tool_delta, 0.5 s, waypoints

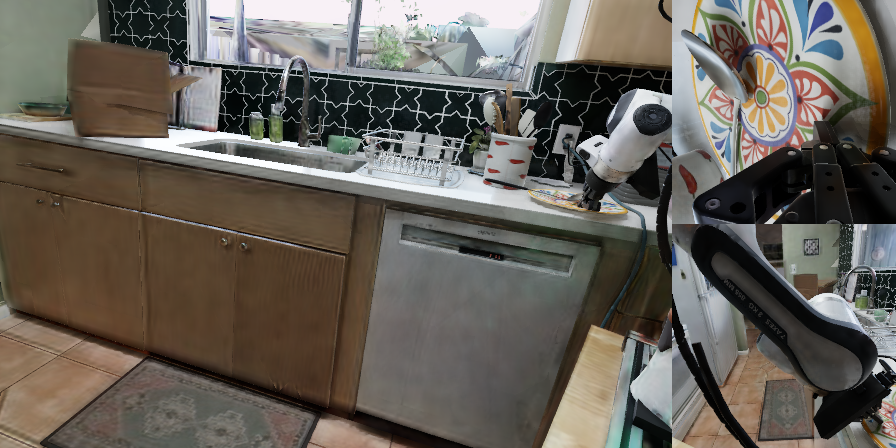R 717 229 1040, 23 70 67, -22 71 -67, 0. Camera 256, 3 32 95, 100 -10 0

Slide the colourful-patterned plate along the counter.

R500534484501499500500
